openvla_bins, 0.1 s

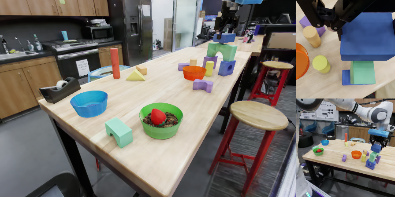R 400 -321 753, 5 87 49, 89 -26 37, 73. Camera 276, -2 -88 -48

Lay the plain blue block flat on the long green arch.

129 130 129 127 128 128 94
